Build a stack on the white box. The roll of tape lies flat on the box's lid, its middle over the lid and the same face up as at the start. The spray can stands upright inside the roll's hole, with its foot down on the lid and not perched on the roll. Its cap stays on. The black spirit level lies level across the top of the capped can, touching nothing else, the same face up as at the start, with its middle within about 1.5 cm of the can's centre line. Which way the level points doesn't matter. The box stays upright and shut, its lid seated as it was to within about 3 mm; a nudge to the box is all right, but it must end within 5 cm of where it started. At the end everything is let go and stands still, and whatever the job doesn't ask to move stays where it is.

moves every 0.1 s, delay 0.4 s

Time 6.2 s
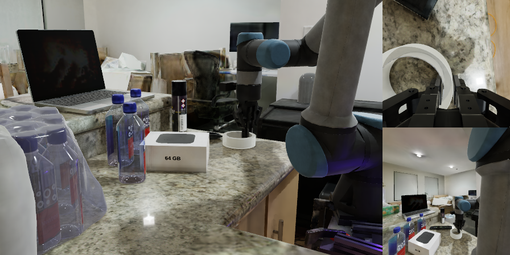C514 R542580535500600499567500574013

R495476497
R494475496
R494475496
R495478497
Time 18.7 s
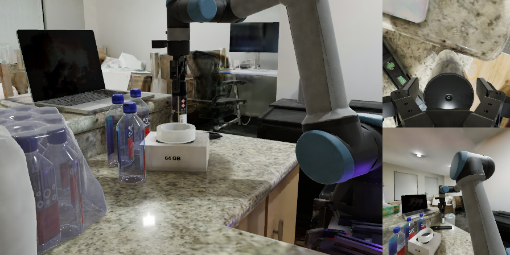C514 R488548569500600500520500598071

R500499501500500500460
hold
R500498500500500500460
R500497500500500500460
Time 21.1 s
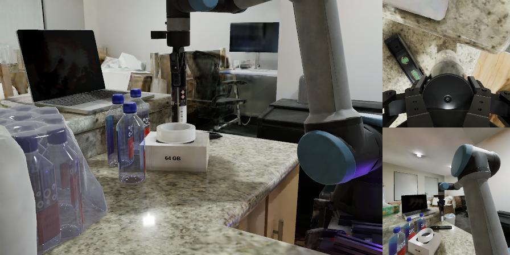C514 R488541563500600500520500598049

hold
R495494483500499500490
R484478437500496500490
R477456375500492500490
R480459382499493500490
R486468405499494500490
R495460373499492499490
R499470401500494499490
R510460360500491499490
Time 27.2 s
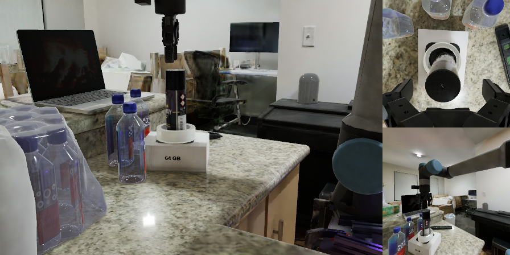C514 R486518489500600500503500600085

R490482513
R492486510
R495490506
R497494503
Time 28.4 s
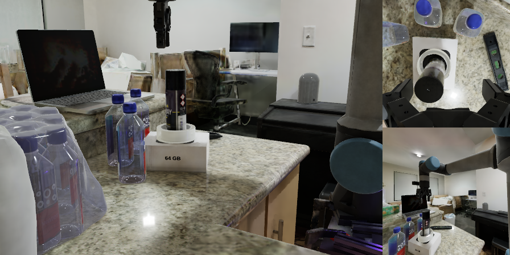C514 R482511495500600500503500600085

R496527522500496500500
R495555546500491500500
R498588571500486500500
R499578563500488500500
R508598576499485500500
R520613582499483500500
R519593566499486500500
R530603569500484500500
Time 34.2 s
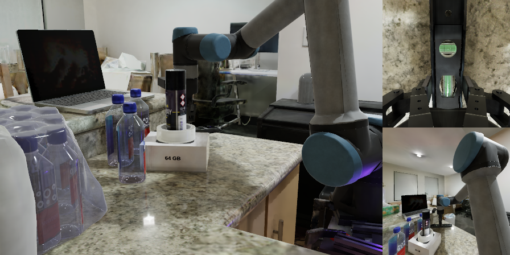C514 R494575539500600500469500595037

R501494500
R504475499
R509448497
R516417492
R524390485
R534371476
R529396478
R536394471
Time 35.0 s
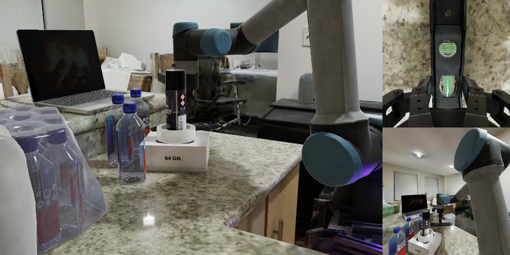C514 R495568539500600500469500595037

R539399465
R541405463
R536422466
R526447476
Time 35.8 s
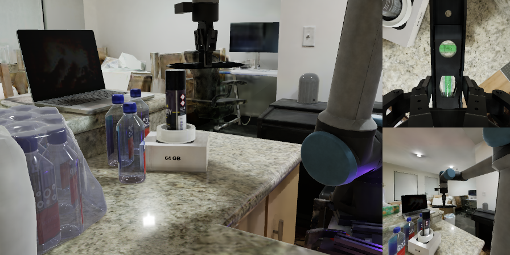C514 R510521527500600500469500595037

R501499500
hold
hold
hold
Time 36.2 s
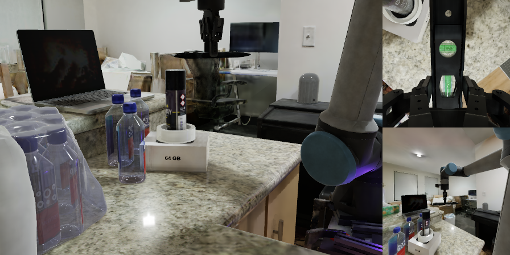C514 R513515524500600500469500595037

R494500494
R477500474
R456500446
R437500416
R429501393
R443501410
R450502410
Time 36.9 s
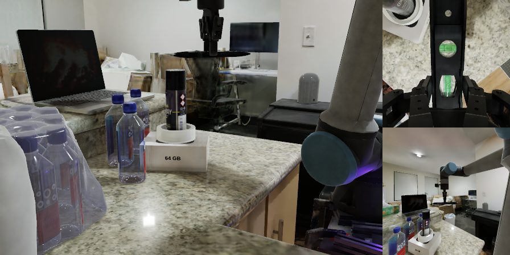C514 R510515521500600500469500595037

R464502426
R475502447
R484501465
R491501480
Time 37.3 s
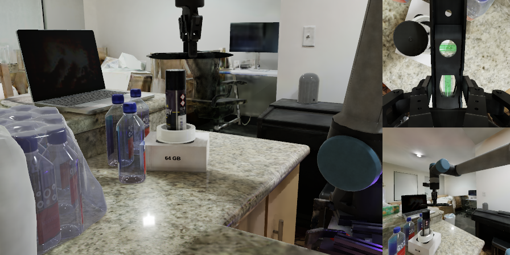C514 R496515499500600500469500595037

R495501490
R497501494
R498501497
R498501498
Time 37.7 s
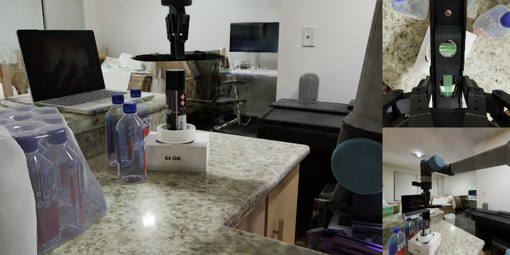C514 R490515487500600500469500595037

R498501499
hold
hold
hold
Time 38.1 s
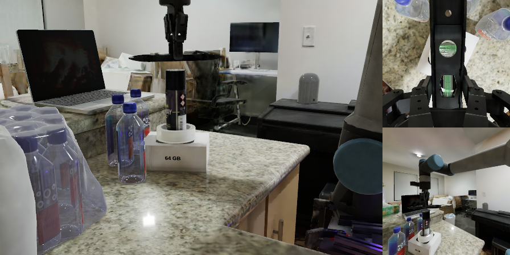C514 R490515486500600500469500595037

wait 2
R500506500
R499512500
R499513500
R500514500
R500513499
R501511499
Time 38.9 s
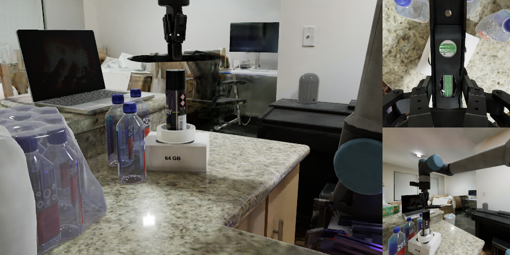C514 R489515485500600500469500595037

R501509499
R501507499
R501505499
R501503499500500500540
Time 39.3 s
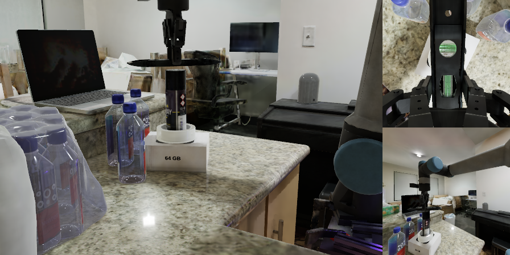C514 R489518485500600500469500595037

R501502499500500500540
R501501499500500500540
R501501499500500500540
R501494499500500500540
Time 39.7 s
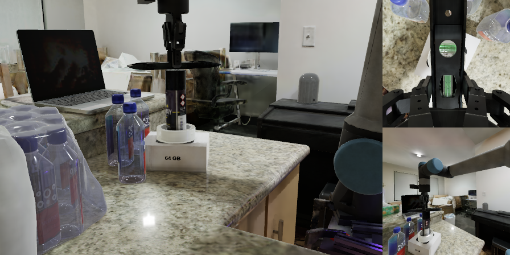C514 R489519485500600500469500595037

R501488499500500500532
R500482500500500500516
R500477500500500500508
R500475500500500500507
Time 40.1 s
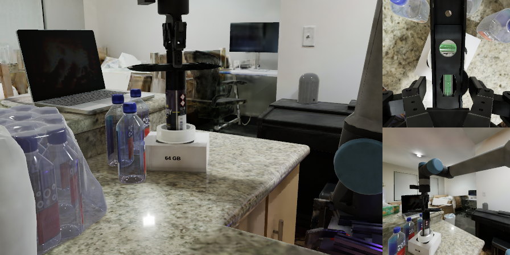C514 R489520485500600500469500595069

R500474500
R500474500
R499474501
R499479501
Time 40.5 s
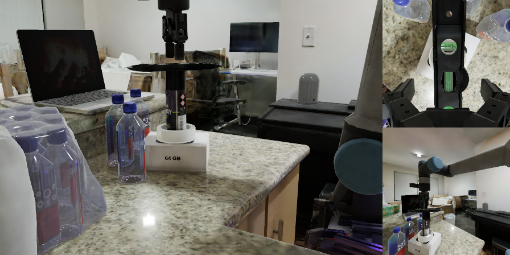C514 R489517485500600500469500595083

R499485501
R499491501
R499495501
R499497501
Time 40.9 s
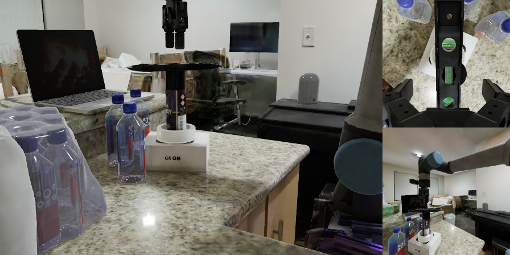C514 R489511485500600500469500595085

hold
hold
hold
hold
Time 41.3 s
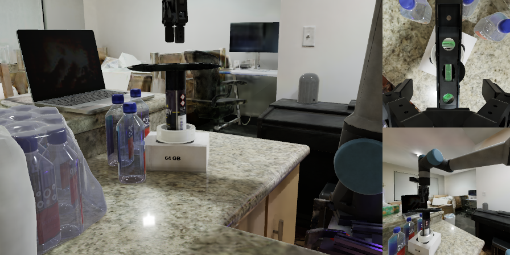C514 R489508485500600500469500595085

hold
hold
hold
hold
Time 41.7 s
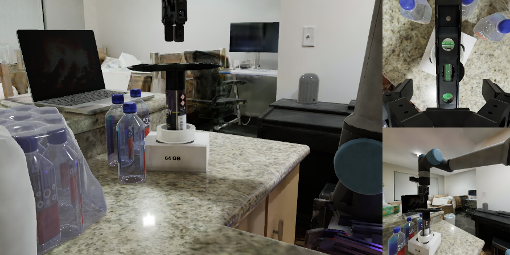C514 R489507485500600500469500595085

hold
hold
hold
hold
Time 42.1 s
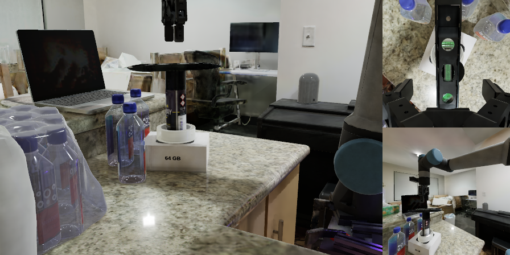C514 R489507485500600500469500595085

hold
hold
hold
hold
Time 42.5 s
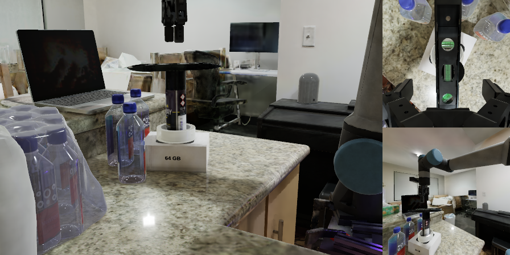C514 R489508485500600500469500595085

done
